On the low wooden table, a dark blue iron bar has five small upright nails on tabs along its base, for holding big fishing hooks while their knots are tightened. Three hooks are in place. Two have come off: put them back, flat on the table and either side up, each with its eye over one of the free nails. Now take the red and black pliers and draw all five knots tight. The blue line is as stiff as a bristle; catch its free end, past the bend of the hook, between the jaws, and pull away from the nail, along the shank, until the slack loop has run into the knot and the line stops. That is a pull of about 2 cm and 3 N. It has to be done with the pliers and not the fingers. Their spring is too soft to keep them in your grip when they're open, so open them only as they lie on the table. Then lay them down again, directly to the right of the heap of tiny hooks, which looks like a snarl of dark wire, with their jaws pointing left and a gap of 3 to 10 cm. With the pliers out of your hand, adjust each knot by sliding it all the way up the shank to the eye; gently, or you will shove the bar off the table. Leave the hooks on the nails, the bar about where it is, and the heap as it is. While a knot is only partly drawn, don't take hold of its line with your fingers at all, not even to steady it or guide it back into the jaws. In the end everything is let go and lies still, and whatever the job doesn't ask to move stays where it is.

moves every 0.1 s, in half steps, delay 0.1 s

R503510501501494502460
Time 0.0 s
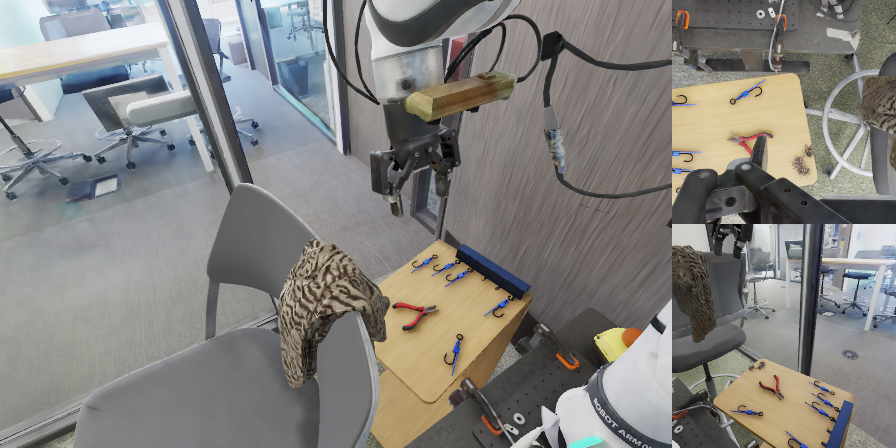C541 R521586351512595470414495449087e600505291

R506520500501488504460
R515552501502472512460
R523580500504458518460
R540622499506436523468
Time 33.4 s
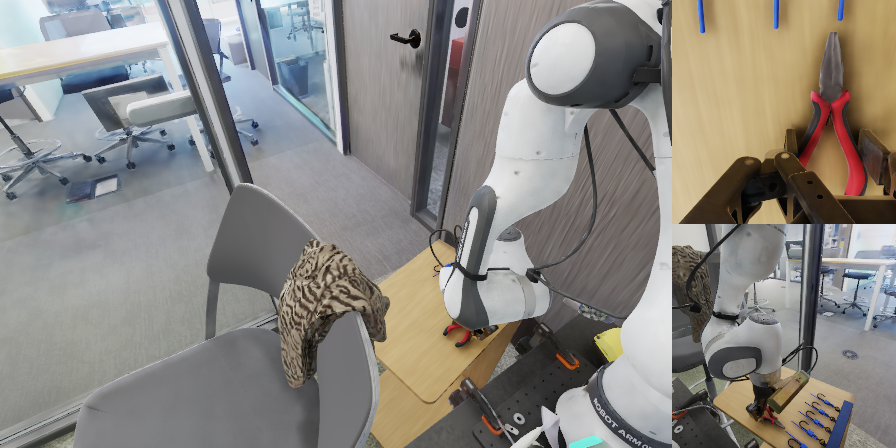C541 R559702364495600498554501416049e575535358

R500488500499500498527
R499476498500500500519
R502464495500482500509
R505452490502462499500
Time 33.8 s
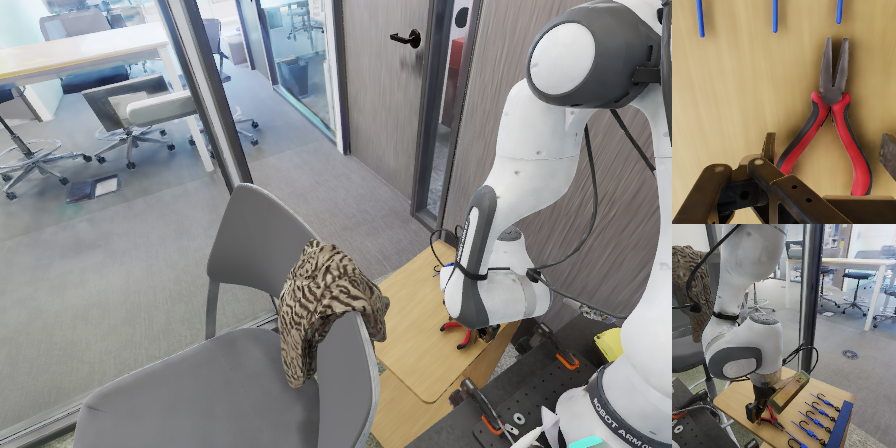C541 R560702365495600499554501416076e575534358

R512456479502432499460
R519464470502408499460
R520474467501408497460
R520480472501418497469
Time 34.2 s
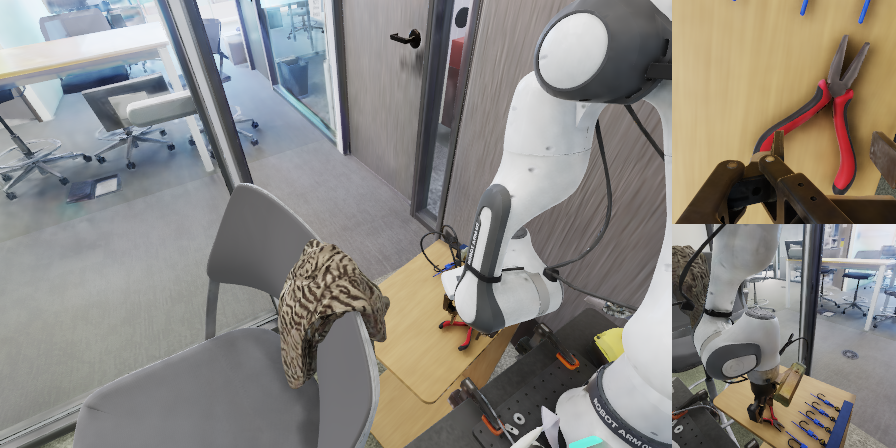C541 R560699363495600499577504436060e576531355

R515494482501444497480
R507504491502466499490
R503514497502482499500
R502526499502490499500
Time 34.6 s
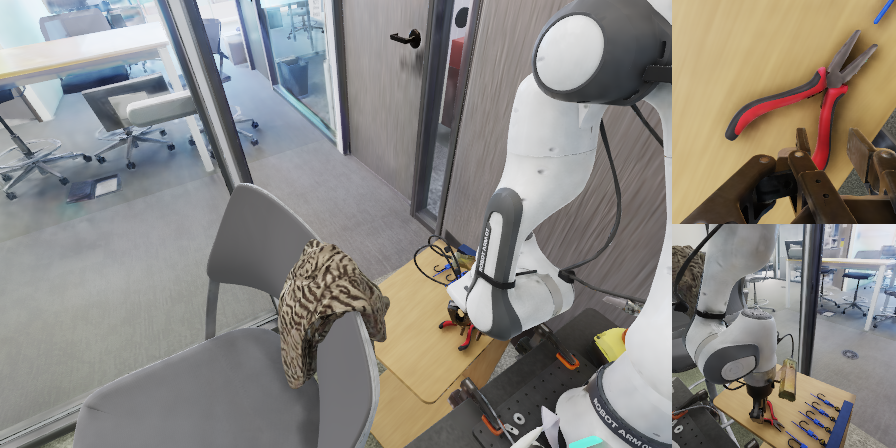C541 R562699360495600498591504458034e575531354

R504524499501492497500
R503520501499494498500
R500514506499494498500
R499508509502494499500
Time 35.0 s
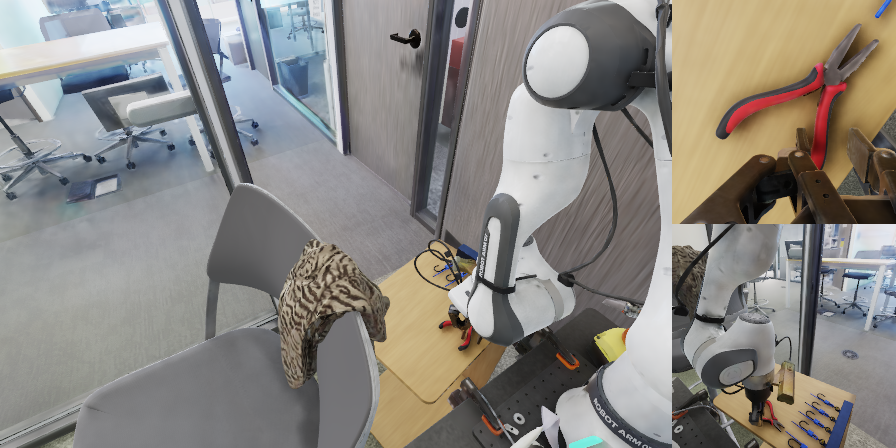C541 R562701358495600498591503459034e574533356

R500506511502494499500
R499506509502494499500
R500506506
R499504504
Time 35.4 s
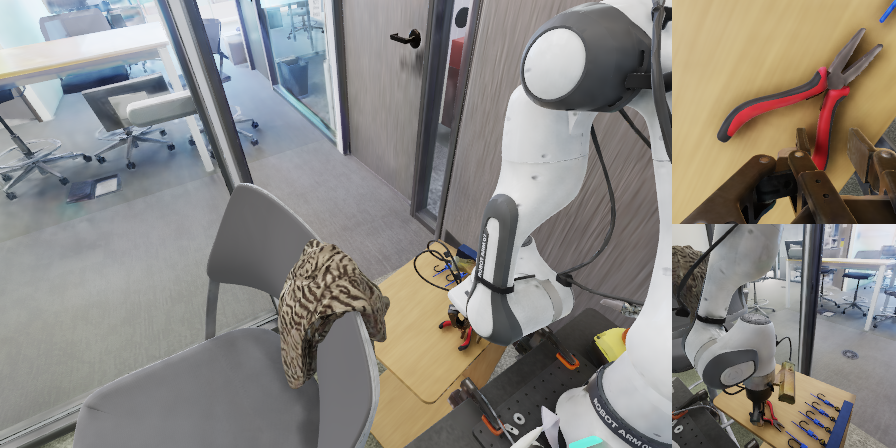C541 R562701359495600498592504461034e573534356

hold
hold
hold
hold
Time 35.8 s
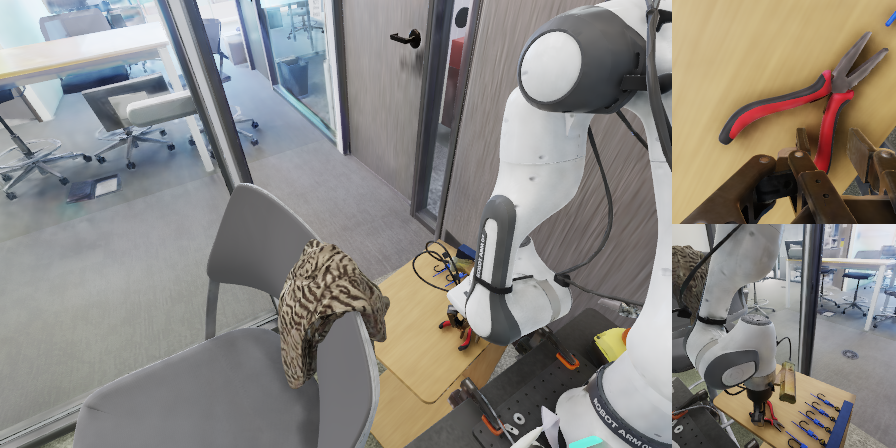C541 R562702360496600498592503462034e573534357

hold
R502498499500500500466
R502498499500500500466
R502498499500500500470
R502500499500502500480
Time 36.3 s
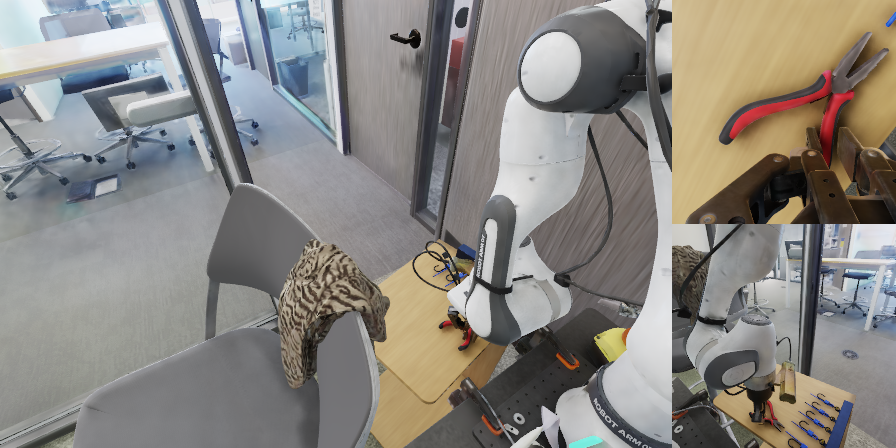C541 R562702360496600498593504462015e573534357

R509498501500502500490
R514498504500502500490
R522498509500502500490
R532498514
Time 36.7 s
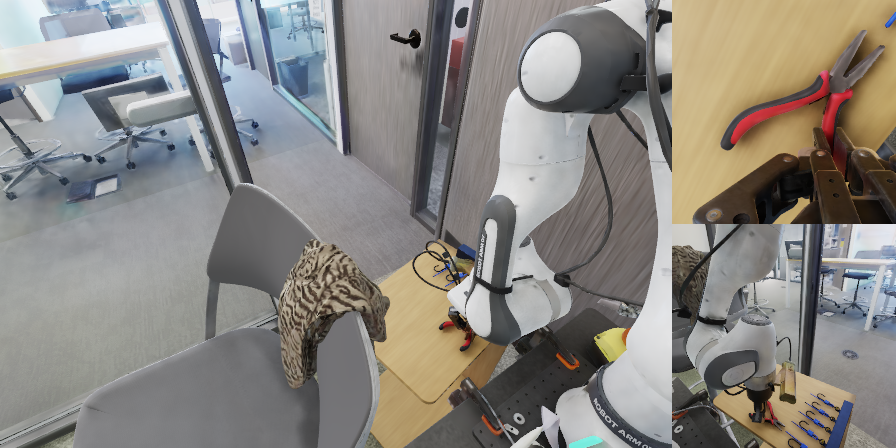C541 R562702360496600498592503462010e573534357

R536498517
R531498517
R519498510
R506498504
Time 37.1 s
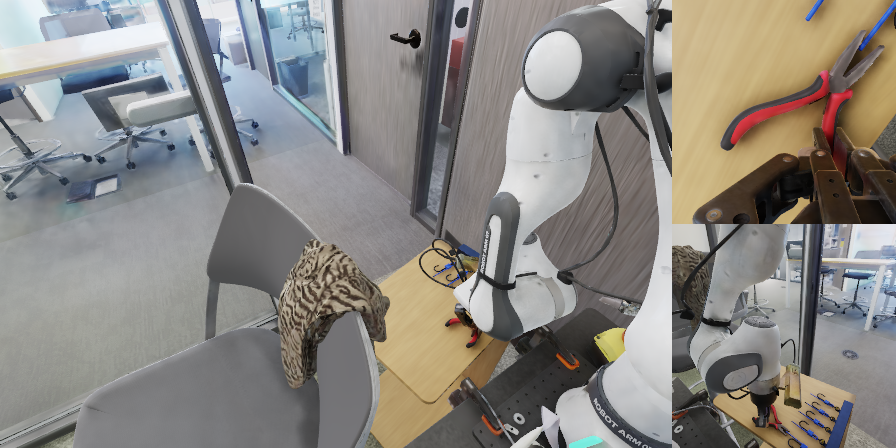C541 R567702362497600499592503461010e575534358

R499498503499498503521
R494496502499498503521
R496488501499498503521
R496478501499498503510
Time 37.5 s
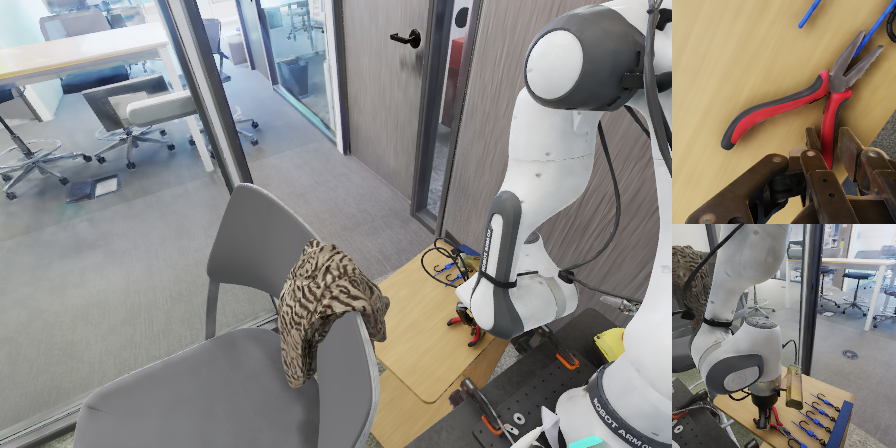C541 R568702362497600499592503461026e576534358

R494468506497516503500
R493458509496534501500
R488462513494566502540
R482468515492590501540
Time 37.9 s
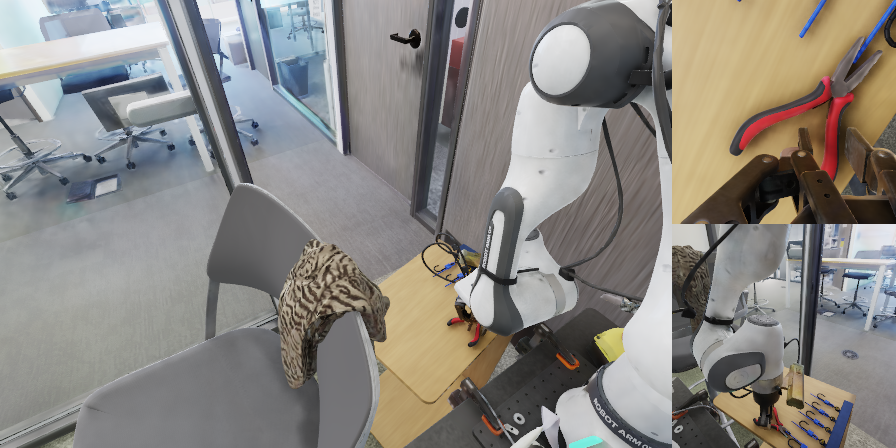C541 R567700364496600500588503453033e577533357

R481476511492590501540
R481482511492582501540
R483500506494554500533
R485516501494534500524
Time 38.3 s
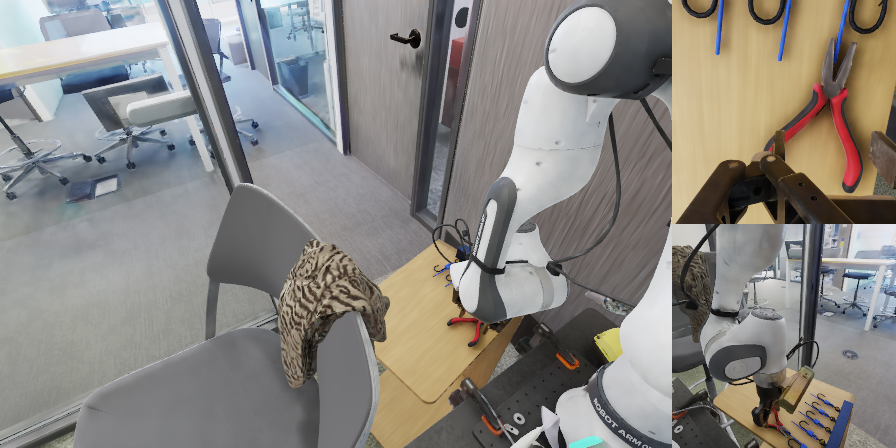C541 R566698367496600500563503423068e579530355

R488530496494518502515
R489542493494512502505
R489538493496510501500
R490528497496508501500
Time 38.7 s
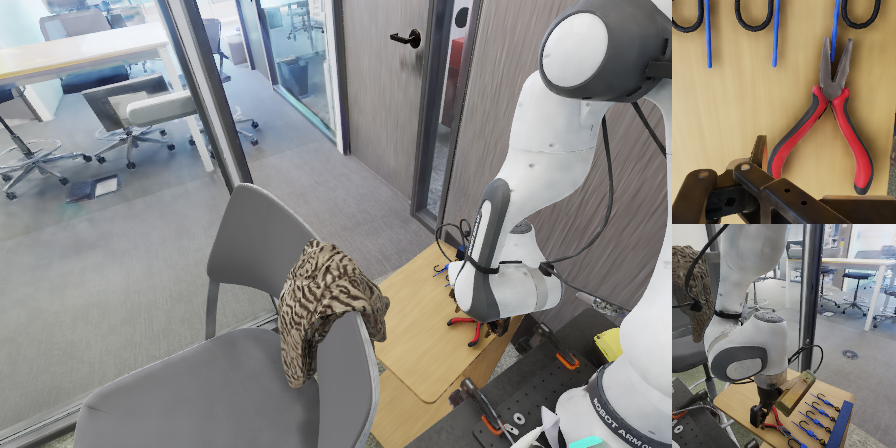C541 R565701367497600499557501418088e578532357

R489516500499508503500
R490508501499506503500
R492504503501506502500
R492502501499506503500
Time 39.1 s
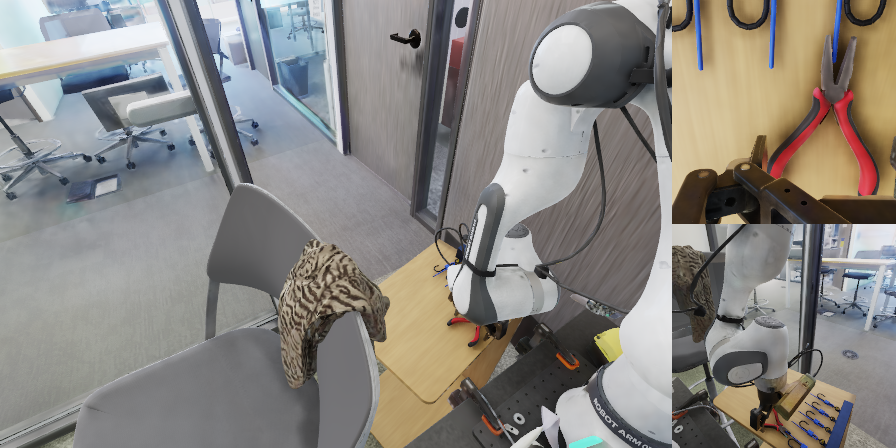C541 R565703367497600498557501418088e578535359

R494502500
R496502499
hold
hold
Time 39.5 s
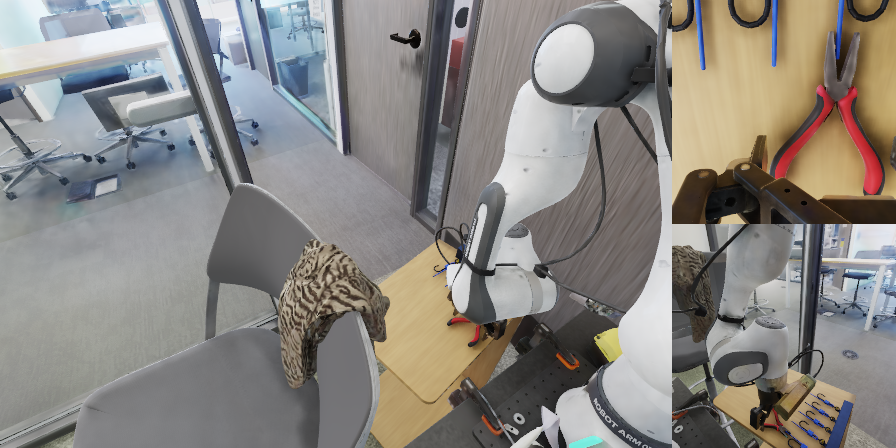C541 R564703367495600498555501416088e579535360

hold
hold
hold
R500498500500500500460
R500498500500500500460
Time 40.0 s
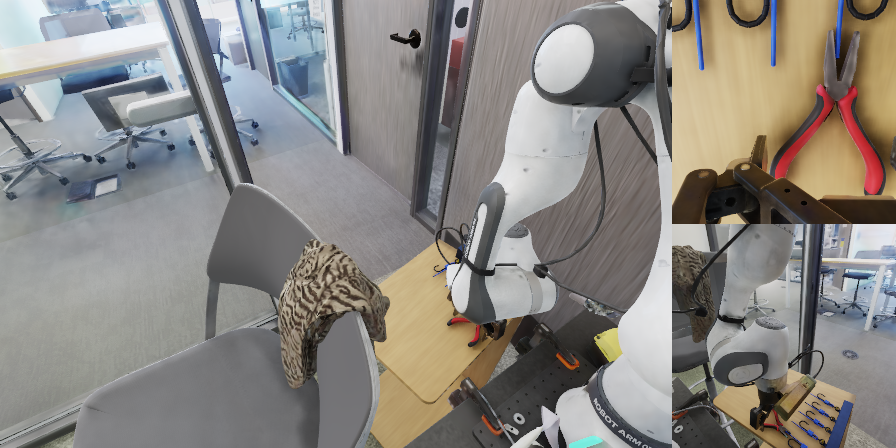C541 R564704367495600498554501416086e579536360

R500498500500500500460
R500498500500500500460
R500496500500500500460
R499494498500500500460
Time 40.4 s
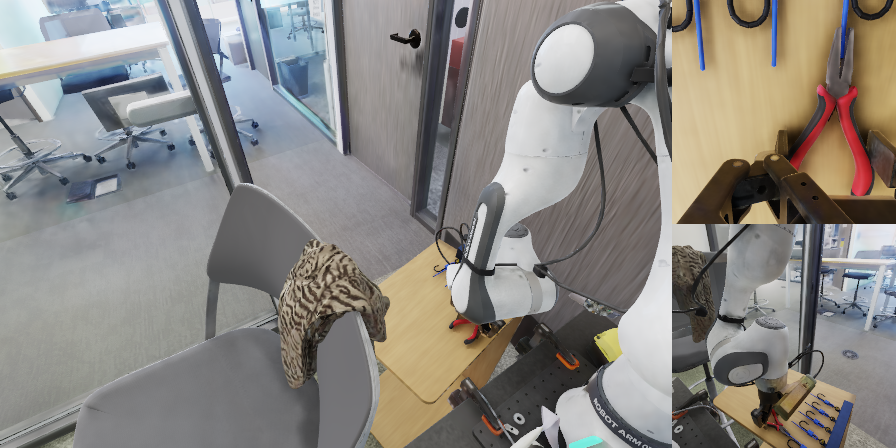C541 R564703367495600498554501416060e579536360

R499494498500500500460
R497494497500500500460
R494494494
R488492491
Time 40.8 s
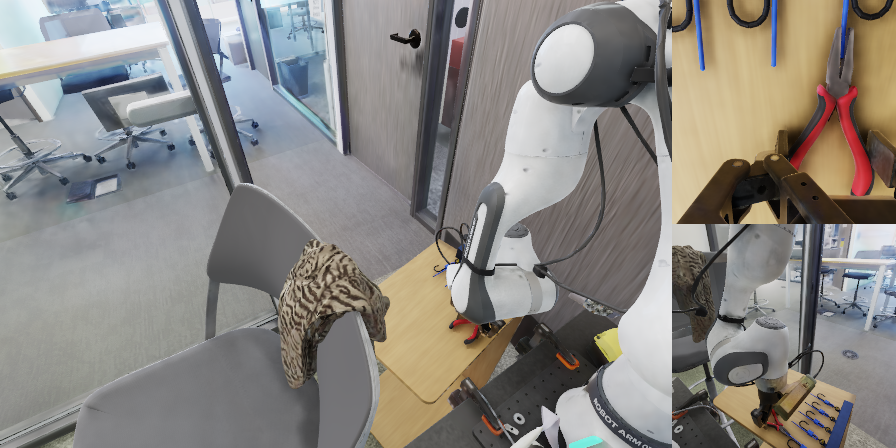C541 R564703367495600498554501416060e579536360

R483492487
R480492484
R481492483
R479492482
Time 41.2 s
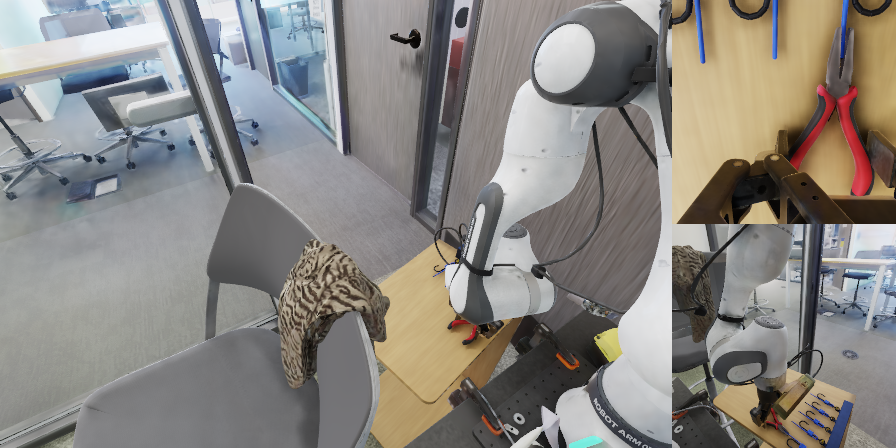C541 R563703367495600498554501416060e578536360

R481492481
R483492483
R486492484
R491492486
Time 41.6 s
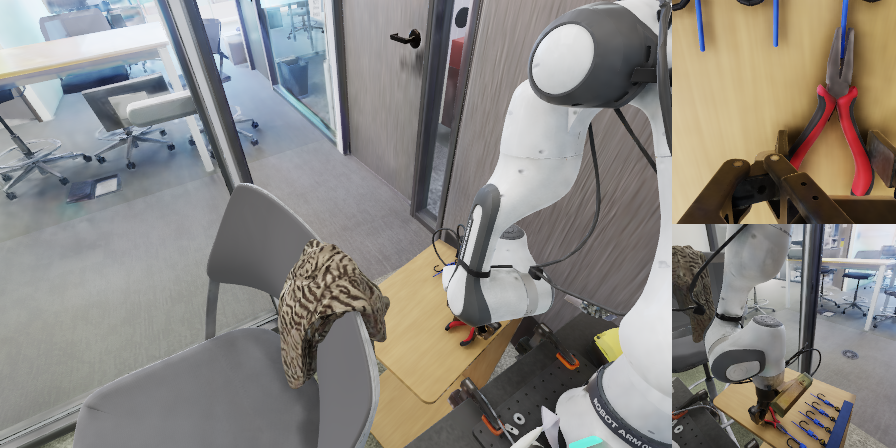C541 R561703366495600498554501416060e577536359

R491494486
R493494487
R493494487
R493494487
R497494491
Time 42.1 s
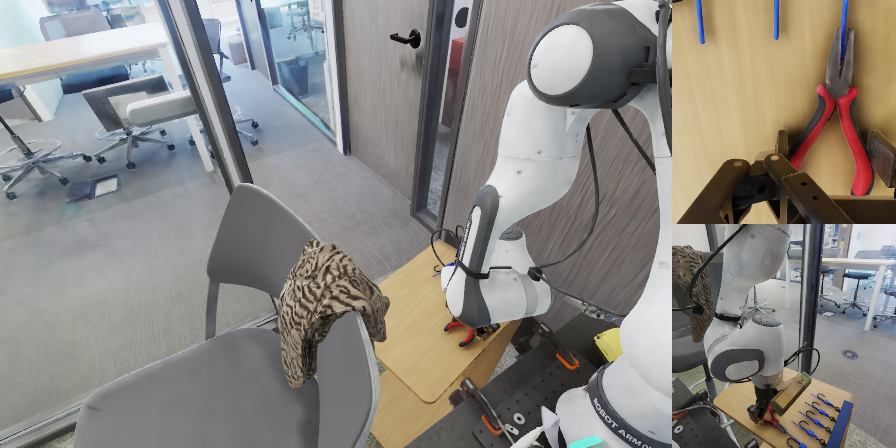C541 R560703365495600498554501416060e576536359

R500494494
R503494497
R504494499
R504494499
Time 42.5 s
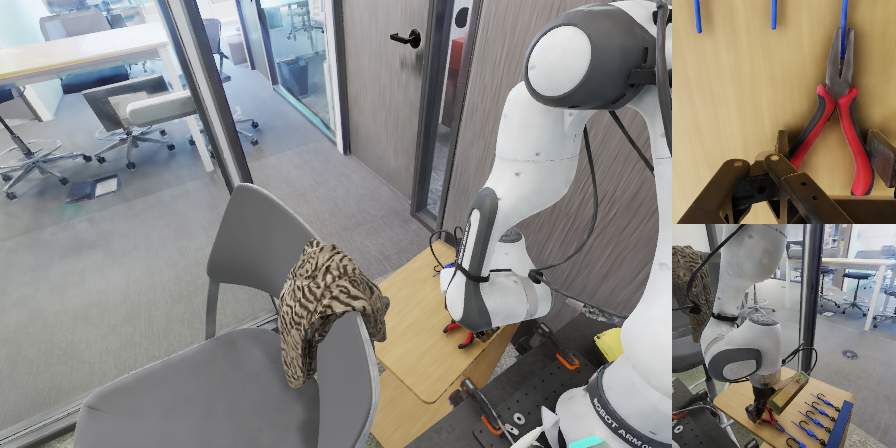C541 R560703364495600498555501416060e575536359

R502496499
R502496499
hold
hold
hold
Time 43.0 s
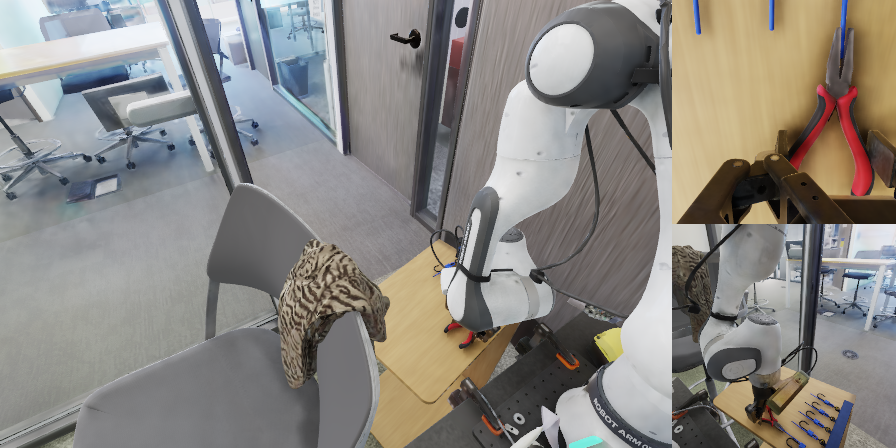C541 R560702364495600499554501416060e575535358

hold
hold
R498502501499500498527
R498502501499500498527
R498490501499500498527
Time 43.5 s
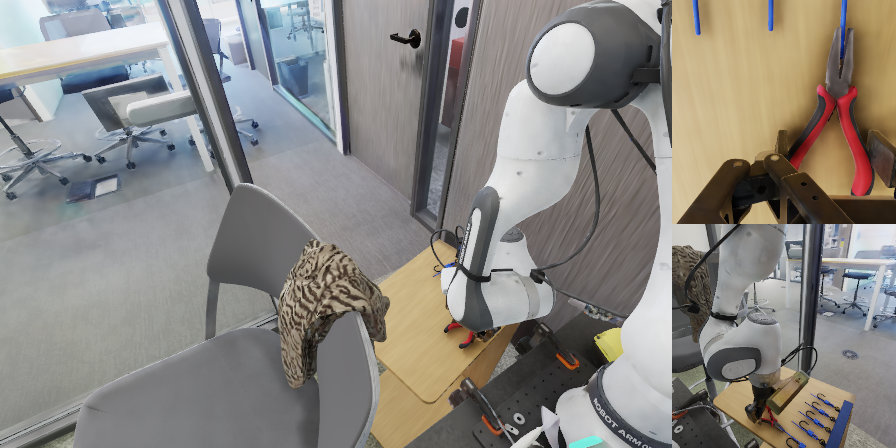C541 R560702364495600499554501416064e575535358

R499478503500498500519
R507466502500480500509
R515458499502464499500
R520466491503434501460
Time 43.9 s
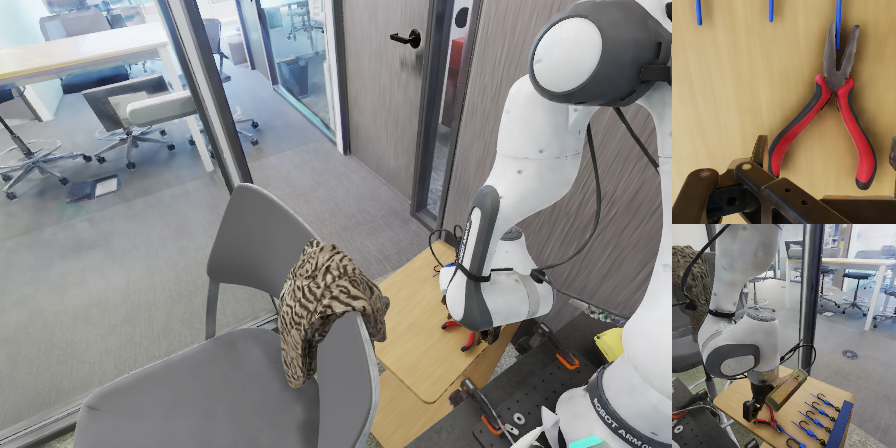C541 R559700363496600498556501417087e575532356

R527476486504410501460
R529488486504410501460
R528496488504418501460
R518510496503444501469
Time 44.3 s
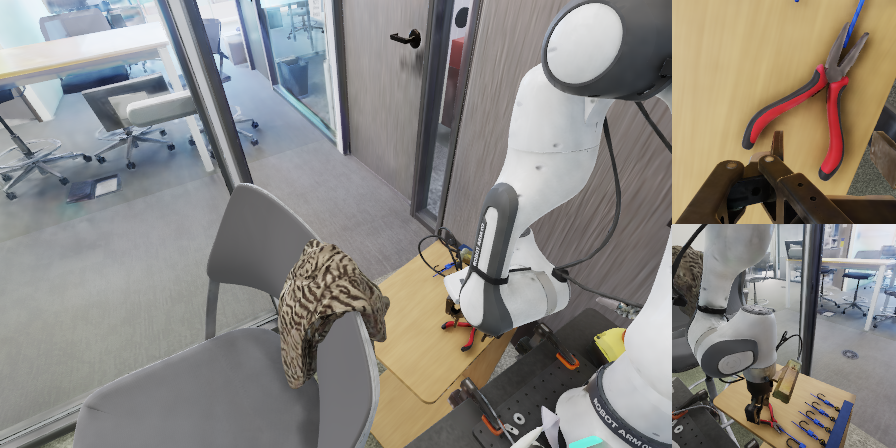C541 R562697360496600497582502443060e575528352

R510522505503466503479
R506530511505480502490
R505542513505488502500
R505540513503490501500
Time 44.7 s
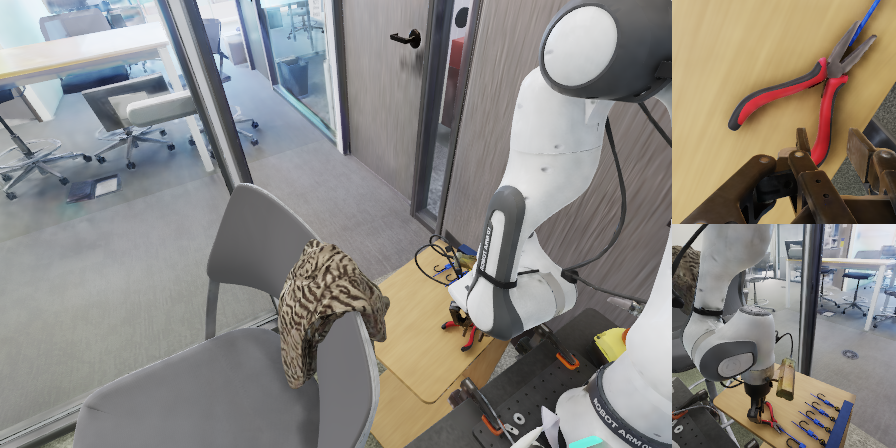C541 R563697358496600497590502457034e575529352

R505536515503490501500
R503528520503492503500
R502524523505492502500
R501522521505492502500
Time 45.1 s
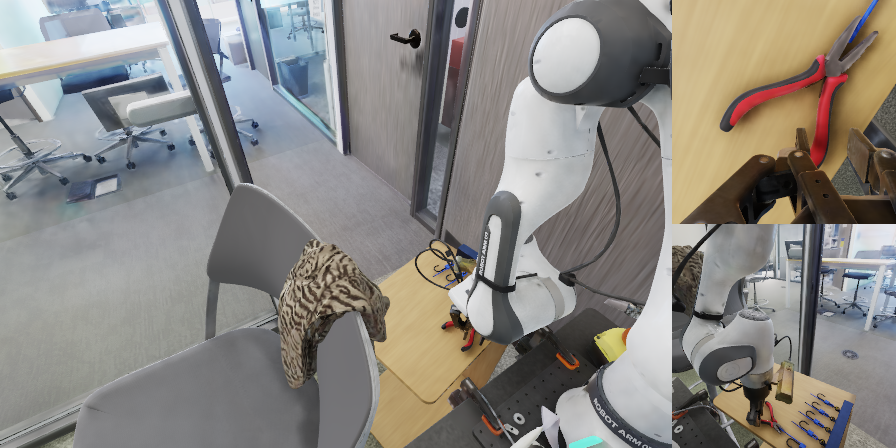C541 R563699357497600496590501457034e574531354

R503520520505492502500
R503520516503494501500
R501516510
R500510506
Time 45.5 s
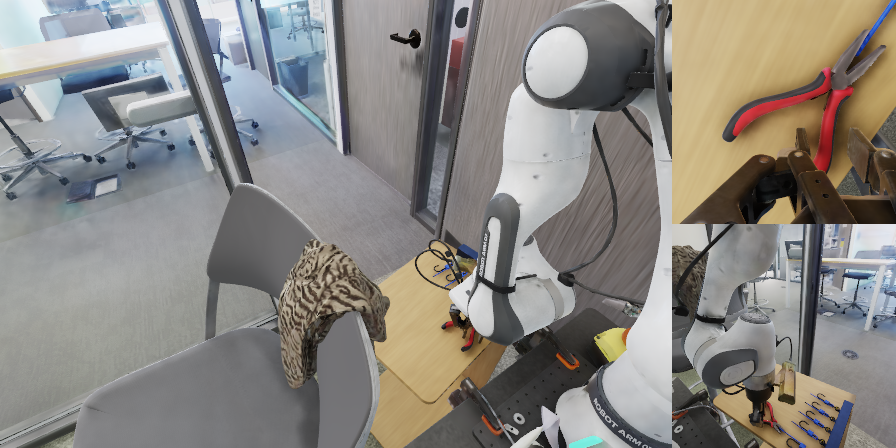C541 R563701359496600498592503460034e573533356

hold
hold
R499494498
R501494497
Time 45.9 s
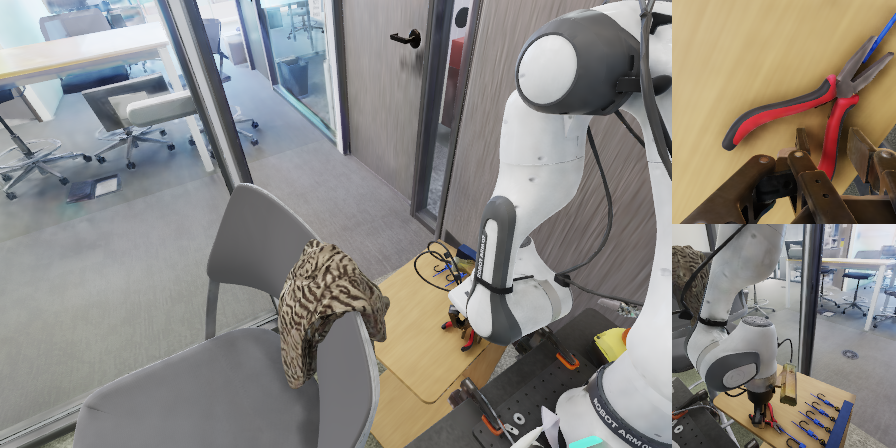C541 R563703360496600498592503461034e573535357

R501494497
R501494497
R501494497
R501494497
R501494497
R501494497
R501494497
R501494497
R499494498
R500496500
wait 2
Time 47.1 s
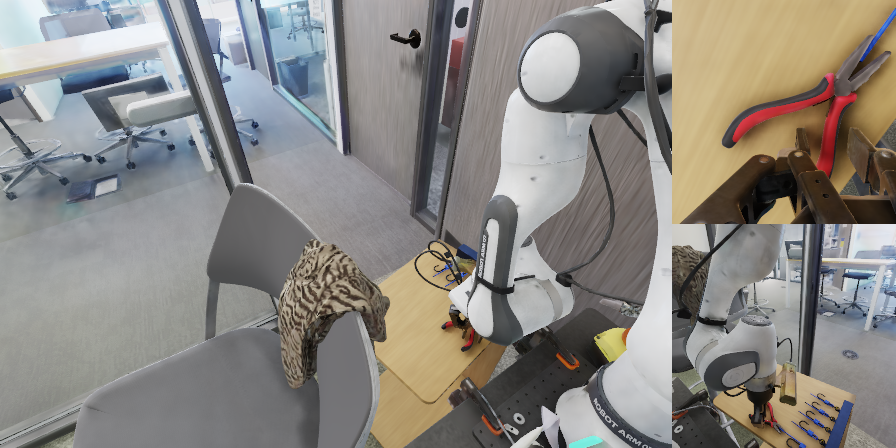C541 R563702360496600498592503461034e573534357

hold
hold
hold
R499500498500500500466
R497500499500500500466
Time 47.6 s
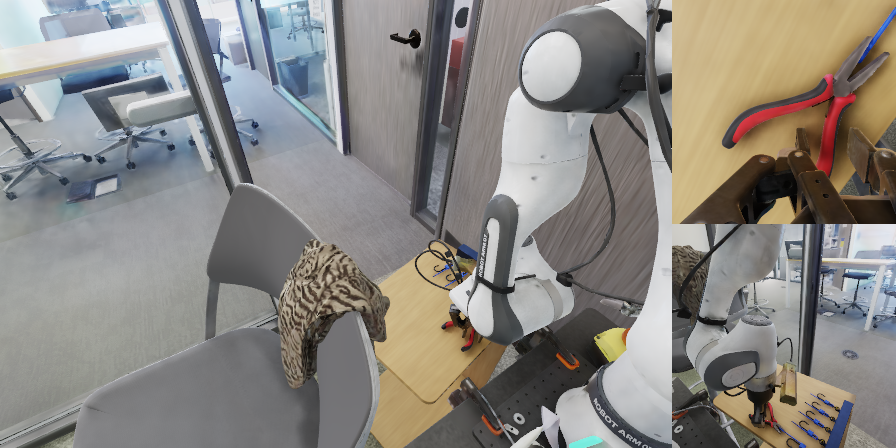C541 R564702360496600498592503461033e573534357

R497500499500500500470
R497502499500500500480
R489500493500500500490
R480498490500500500490
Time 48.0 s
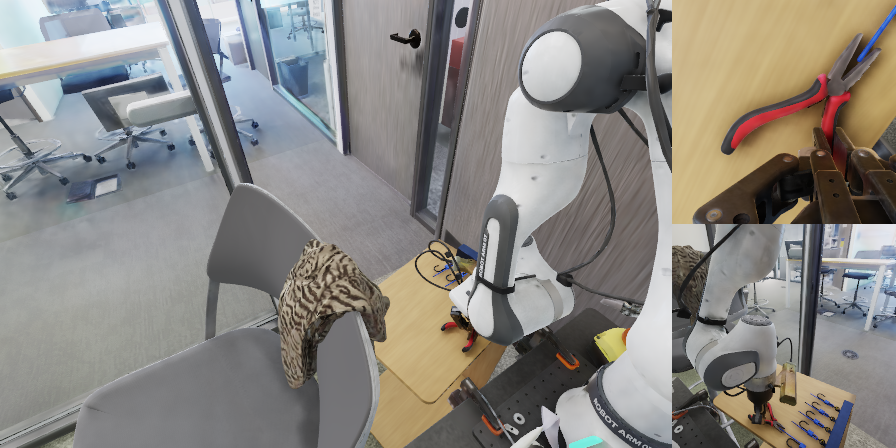C541 R563702360496600498592503461010e573534357

R469496483500500500490
R459492478
R459494493
R463494509
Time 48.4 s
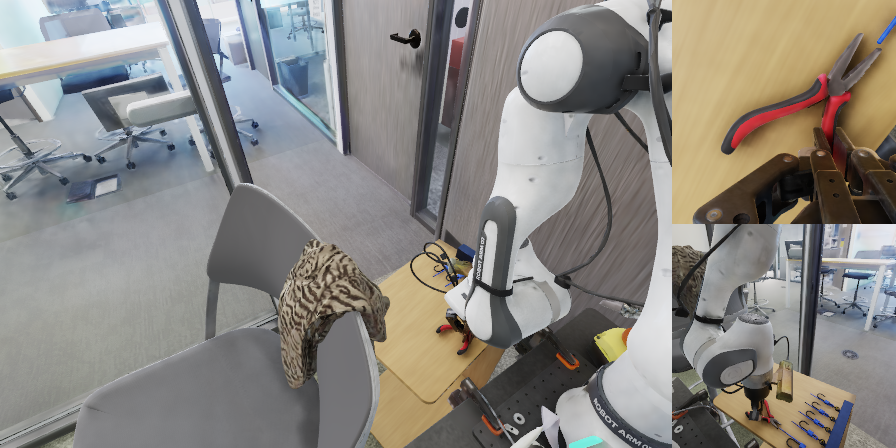C541 R559701358495600498592504462010e572534356

R473494537
R481498560501506496490
R493500566501506496490
R507502563499506496490
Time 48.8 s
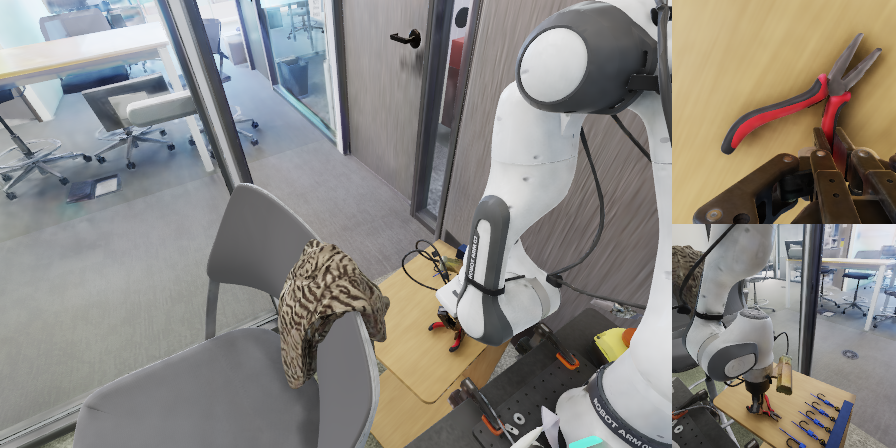C541 R555700361494600498592505462010e570533354

R513504544
R514504529
R512504517
R508504512
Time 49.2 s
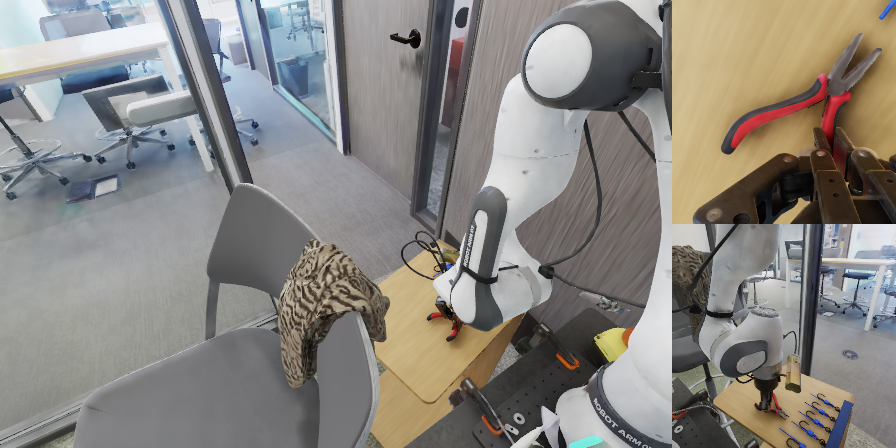C541 R556700367495600499591504459010e572532354

R505504509
R505504509
R505504509
R503504509
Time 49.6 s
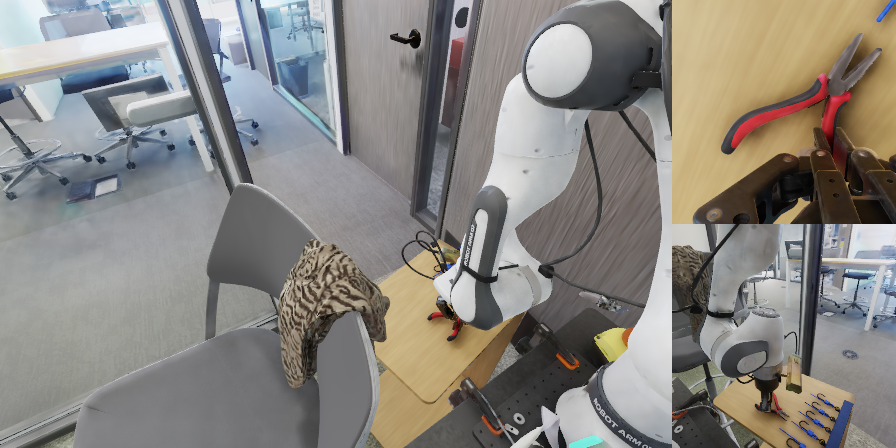C541 R556700367495600498591504459010e572532354

R503502508
R501502504
hold
hold
